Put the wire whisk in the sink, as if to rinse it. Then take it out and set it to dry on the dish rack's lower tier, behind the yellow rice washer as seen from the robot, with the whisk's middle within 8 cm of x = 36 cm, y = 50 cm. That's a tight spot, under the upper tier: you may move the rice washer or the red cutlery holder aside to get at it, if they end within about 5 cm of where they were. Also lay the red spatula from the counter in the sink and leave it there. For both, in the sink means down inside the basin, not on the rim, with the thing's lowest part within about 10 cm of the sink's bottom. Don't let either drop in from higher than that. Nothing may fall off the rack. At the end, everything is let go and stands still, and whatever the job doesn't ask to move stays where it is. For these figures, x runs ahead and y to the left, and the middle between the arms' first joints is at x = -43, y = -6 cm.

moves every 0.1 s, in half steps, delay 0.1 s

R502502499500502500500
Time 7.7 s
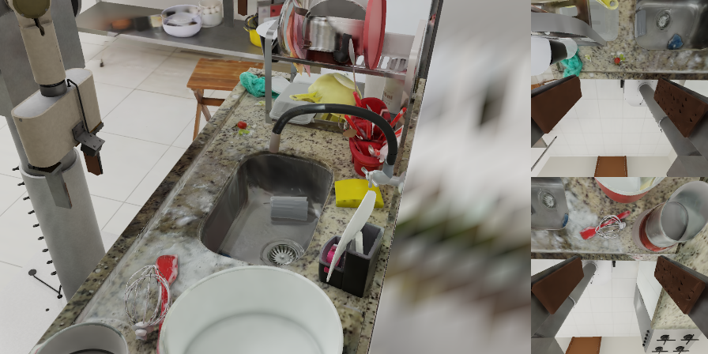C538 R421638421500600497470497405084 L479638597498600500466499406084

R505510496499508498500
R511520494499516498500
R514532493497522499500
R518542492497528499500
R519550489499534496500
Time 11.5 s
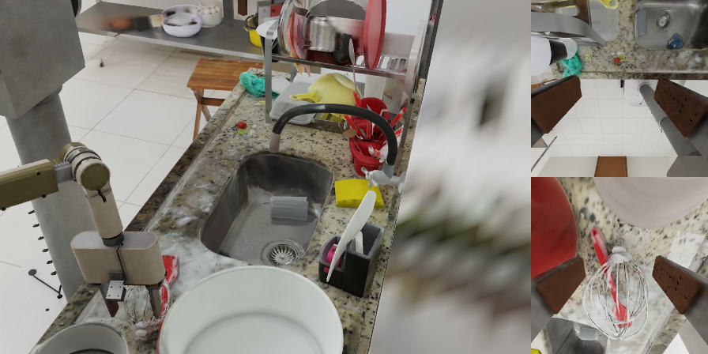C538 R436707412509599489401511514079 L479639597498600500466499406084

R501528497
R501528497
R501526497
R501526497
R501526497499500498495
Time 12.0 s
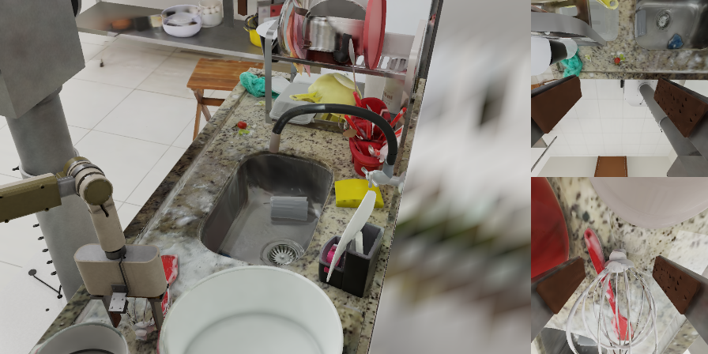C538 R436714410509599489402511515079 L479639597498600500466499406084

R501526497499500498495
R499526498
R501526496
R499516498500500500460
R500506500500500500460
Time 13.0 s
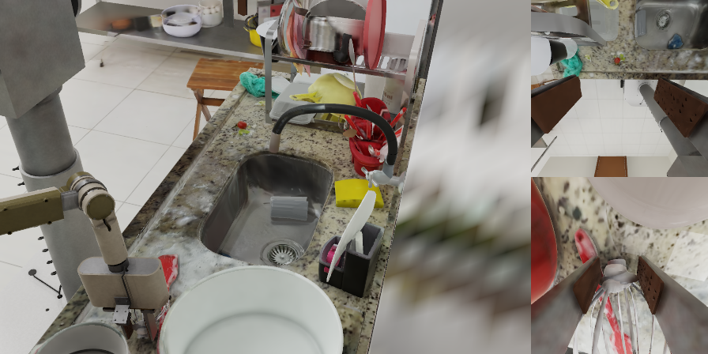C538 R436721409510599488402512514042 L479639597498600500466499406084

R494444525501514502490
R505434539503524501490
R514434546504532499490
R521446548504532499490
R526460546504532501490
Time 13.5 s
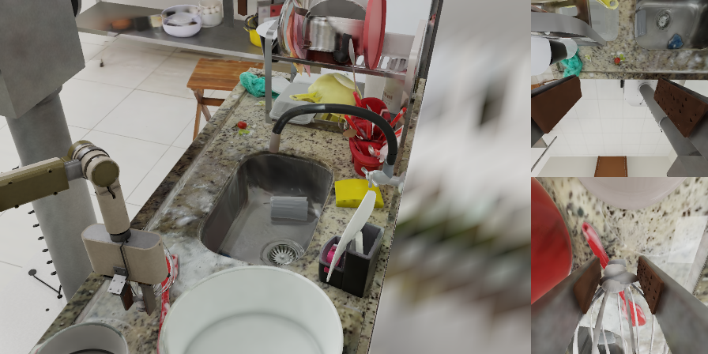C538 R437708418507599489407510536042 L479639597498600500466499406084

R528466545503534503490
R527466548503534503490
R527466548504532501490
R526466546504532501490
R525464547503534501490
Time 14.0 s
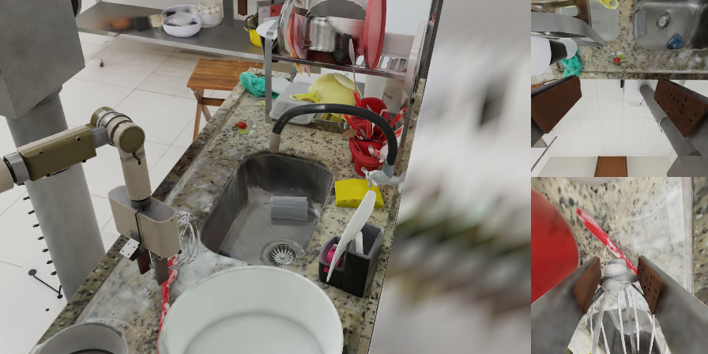C538 R443699430501600492423506564042 L479639597498600500466499406084

R525464547503534501490
R525466547504534501490
R525466547504534501490
R522466545503534501490
R522468545503534503490
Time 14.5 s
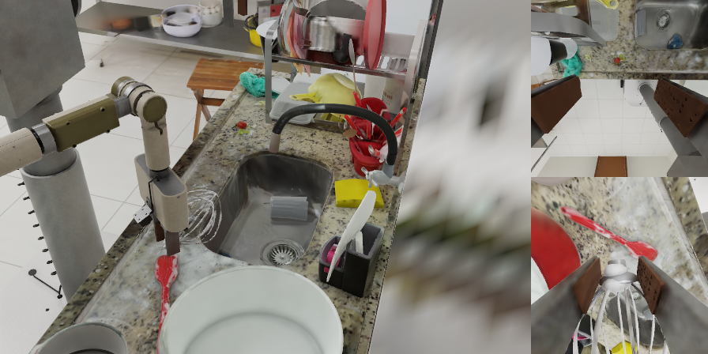C538 R449690442497600495449503586042 L479639597498600500466499406084

R523468547505532502490
R521466548504532501490
R518466547503534501490
R518468547503534501490
R518468547504534501490
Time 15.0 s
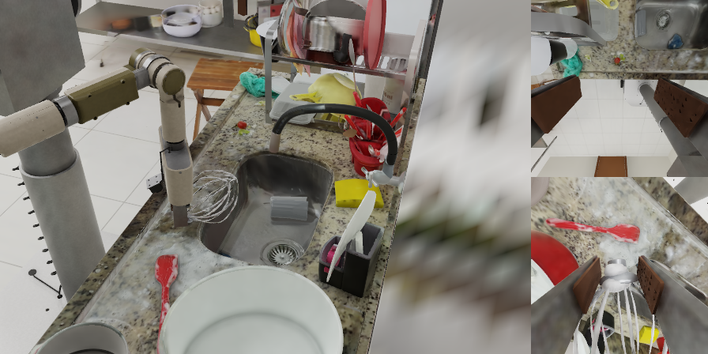C538 R454682454494600500480499598042 L479639597498600500466499406084

R518468547505534502490
R518468545503534503490
R518468547503534501490
R518468547504534501490
R518468547504534501490
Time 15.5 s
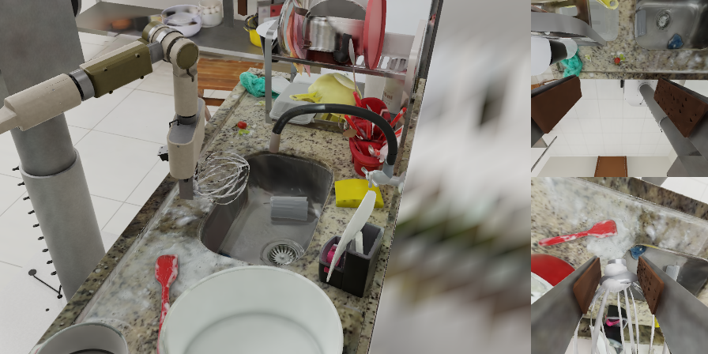C538 R459674465493600506513495599042 L479639597498600500466499406084

R518468545503534501490
R518468545503532503490
R516468547505532502490
R516468547504534501490
R516472539503530501490
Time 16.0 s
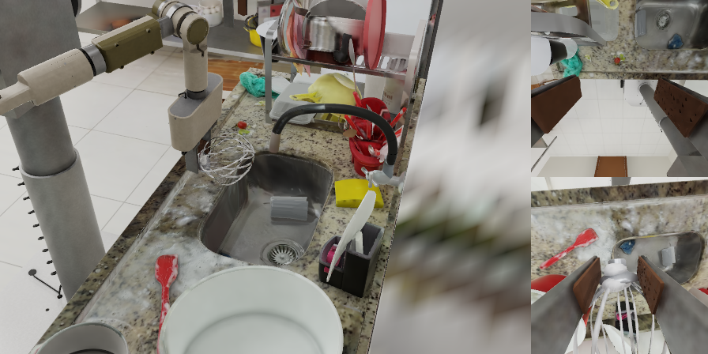C538 R463666477494599512544492589041 L479639597498600500466499406084

R514476533503524501490
R507486521500514500490
R502494506
hold
hold
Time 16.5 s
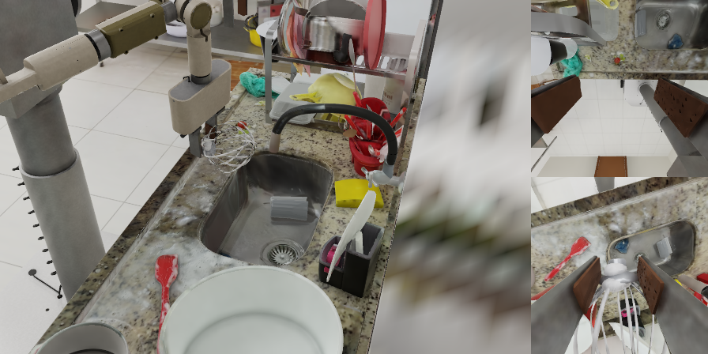C538 R465662483495599514557492582041 L479639597498600500466499406084

hold
R512514504502504499490
R540550512505516496490
R570598520508532493490
R594642527512544492490
R600680531514552491490
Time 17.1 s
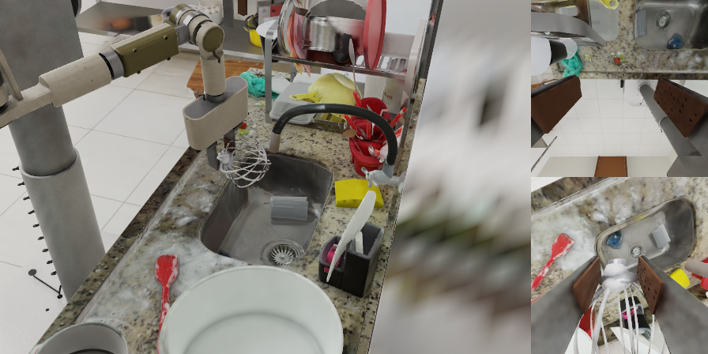C538 R478676485503598518570485570041 L479639597498600500466499406084

R591708532514556491490
R570722531514554491490
R545720531513548494490
R520706533511542494490
R501676534511534496490
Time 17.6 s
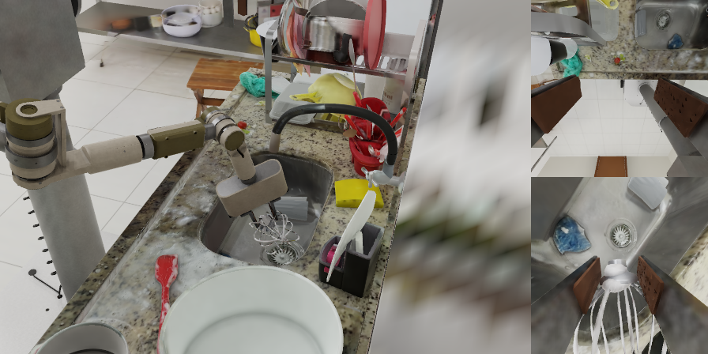C538 R499728492524594523592470526041 L479639597498600500466499406084

R489634529508524497490
R489580517504514499490
R491532510
R497506503
hold
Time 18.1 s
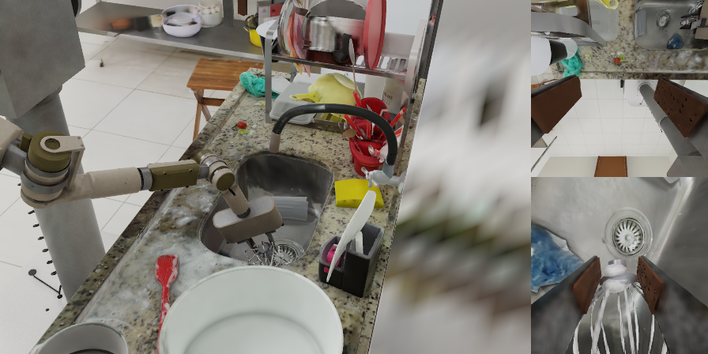C538 R498752497529593524594468509041 L479639597498600500466499406084

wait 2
R500510500
R500520500
R498524501
R498526501
R499526503
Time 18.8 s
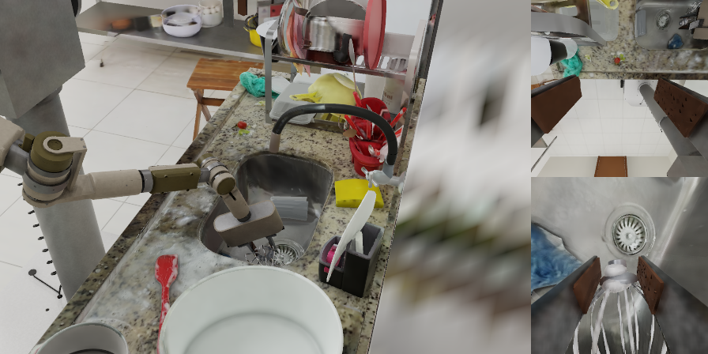C538 R498756496530593523594468509041 L479639597498600500466499406084

R499524503
R498524501
R498524501
R498524501
R499524503
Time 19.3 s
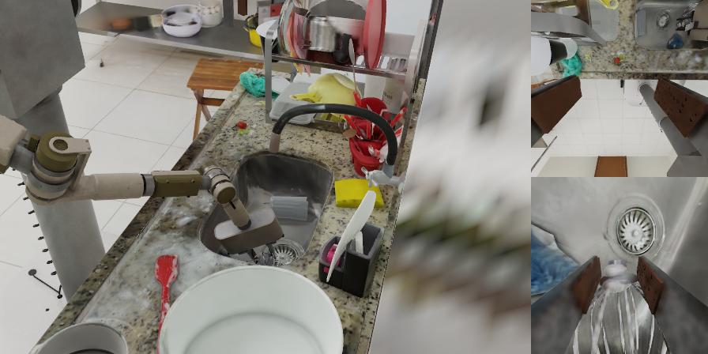C538 R498762496530593523594468509041 L479639597498600500466499406084

R499514503500500500522
R499504503500500500522
R500500500500500500516
hold
hold
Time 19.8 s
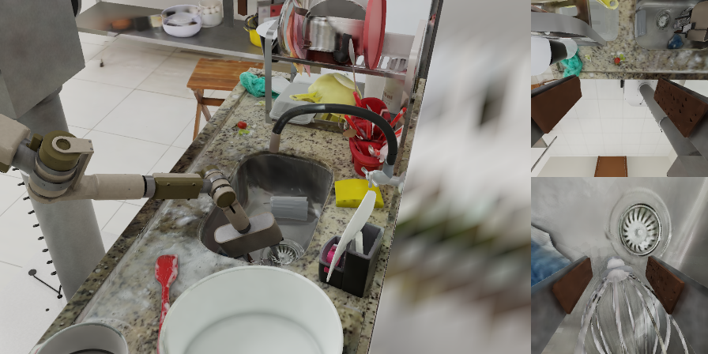C538 R498765497530593523594468509063 L479639597498600500466499406084

hold
R491472499
R482444496
R476420487
R471406485496500501500
R471400485492500503500
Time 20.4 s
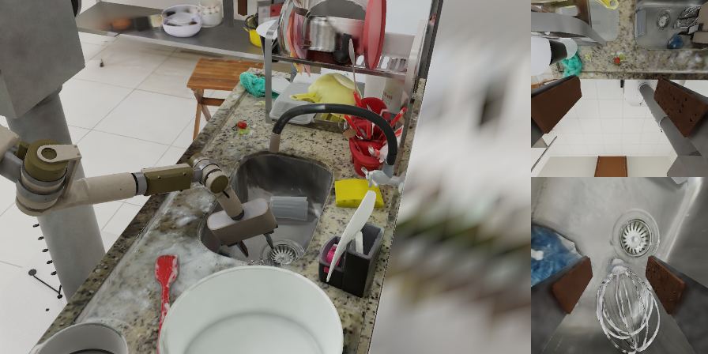C538 R493752497529593523594468509063 L479639597498600500466499406084

R473400488491500505500
R473400490489498506500
R473398490487498506500
R467400480487500506500
R465404472489500506500
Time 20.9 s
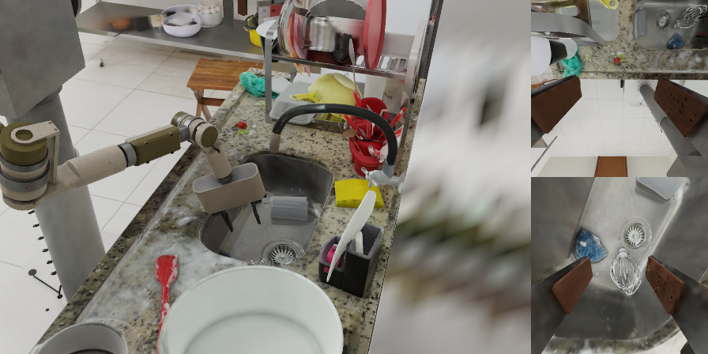C538 R484726494523596514596476513063 L479639597498600500466499406084

R463414456490500508495
R460420446493502509495
R459428436494502508494
R458434428494502508500
R455438425494504508495
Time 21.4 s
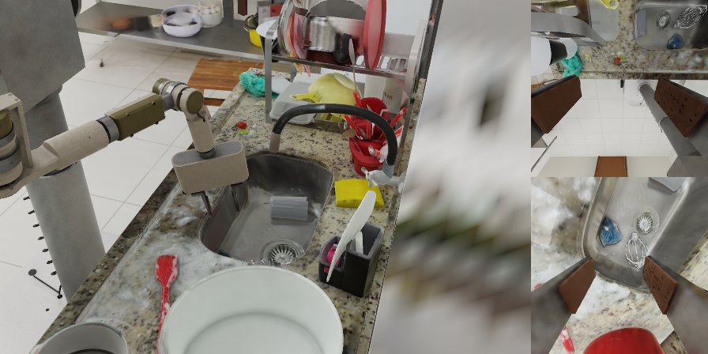C538 R473706481514599507598485513055 L479639597498600500466499406084

R455438425496504508500
R455438425497502510494
R455438425495502510495
R455440427494502508494
R455440427496502508495
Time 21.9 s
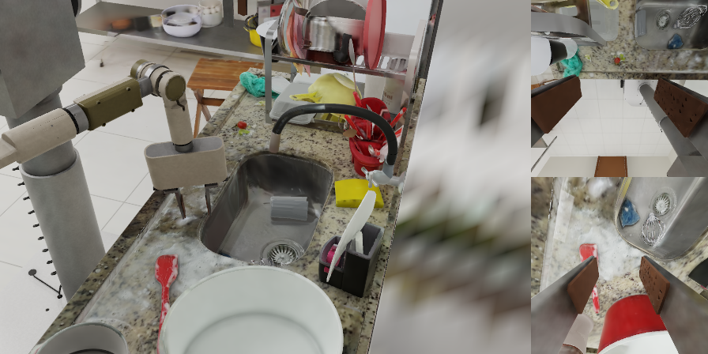C538 R460690462505600502599495512046 L479639597498600500466499406084

R461448435498504507495
R468454443498504505500
R483474470
R497492491
hold
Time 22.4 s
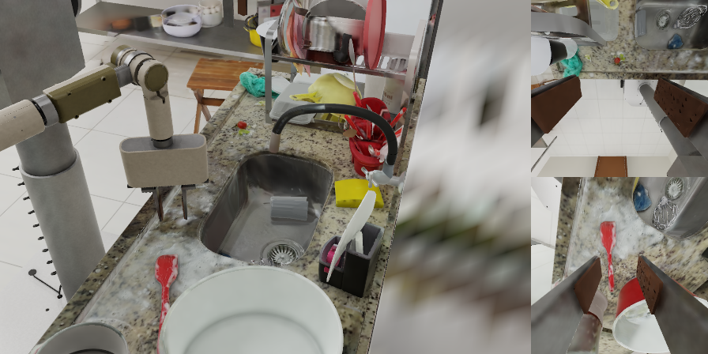C538 R452679449500600500600500510041 L479639597498600500466499406084

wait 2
L507508495501496497500
L522532484507488491500
L538560468514480485500
L546580450514476480500
L546592437512474475500
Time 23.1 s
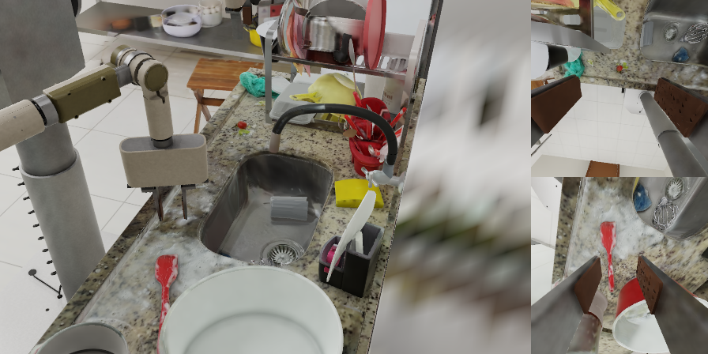C538 R452679449500600500600500510040 L485647592507600506477508403084

L536592428508476474500
L523584426502482476500
L512568437500488481500
L503542459499494490500
L498516482
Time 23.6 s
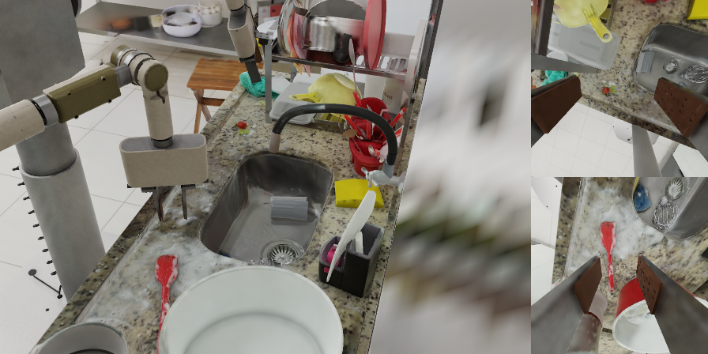C538 R452679449500600500600500510040 L493667576525596513498514401084

L499504496
hold
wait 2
L505502502501500497500
L517510505504496494500
L532518508509490489500
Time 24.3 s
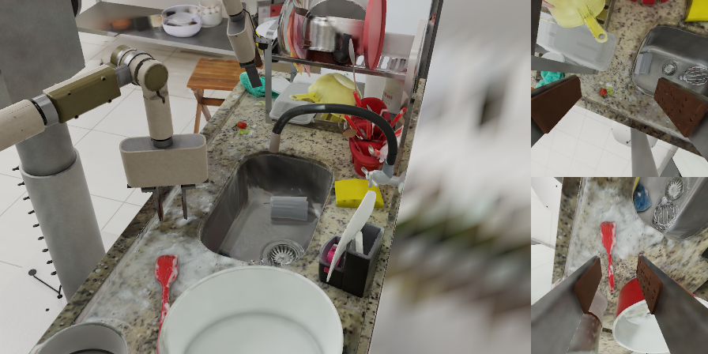C538 R452679449500600500600500510040 L494668575528595513499514401084

L544526510511486483500
L551534512514484480500
L553538513515482476500
L551538512515480471500
L547538513517480469500
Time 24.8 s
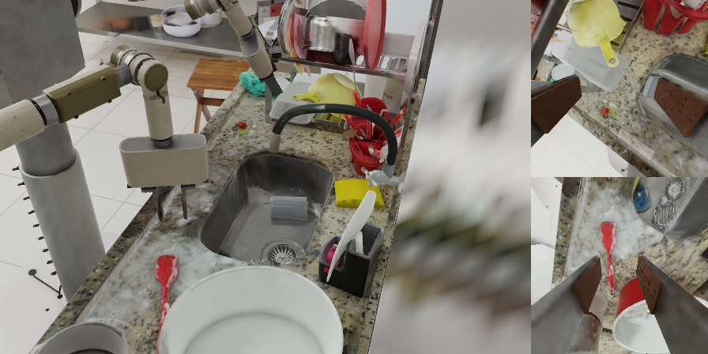C538 R452679449500600500600500510040 L507675578542586530518524405084

L537536510515480469500
L528534507515480469500
L517530505512482468500
L506526500508486470500
L500520500508488474500
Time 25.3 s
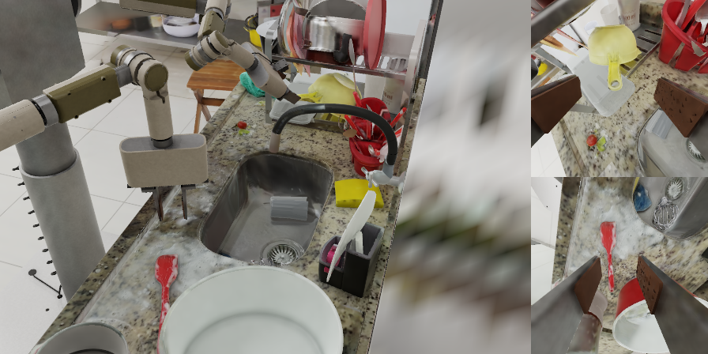C538 R452679449500600500600500510040 L516683581558565549543526414084

L496516499507490478500
L493512498505492483500
L495508498501496491500
L497504499
hold
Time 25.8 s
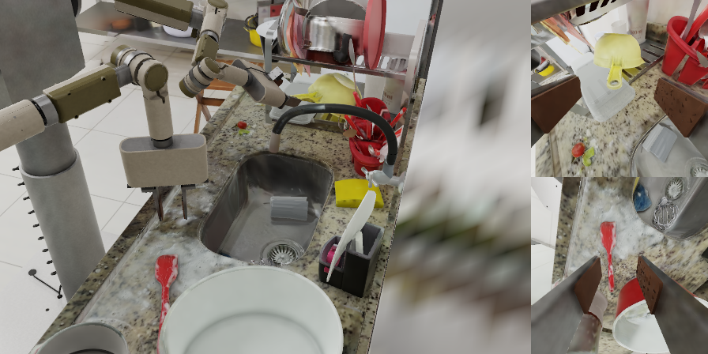C538 R452679449500600500600500510040 L515685581563554555553522418084

hold
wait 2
L505506509500500500466
L512512515502500499466
L513516519502502499486
L513518519
